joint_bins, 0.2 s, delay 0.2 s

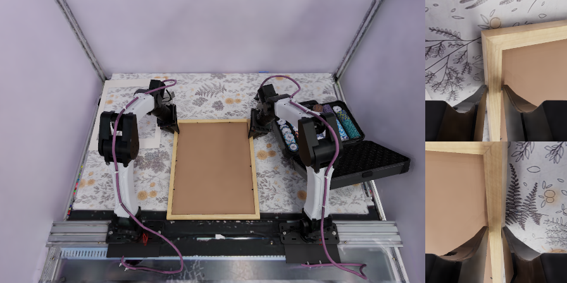R joints 15 121 86 -39 -14 20, 398 -135 26, 21 31 -93, -1 -95 -32, 19. L joints -8 125 94 -45 17 -11, 427 195 25, 20 -32 -93, -1 -95 32, 20. Camera -176 8 954, 50 2 -86, 1 -100 -2

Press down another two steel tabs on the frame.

131 143 151 105 144 128 52 123 144 154 106 108 128 56
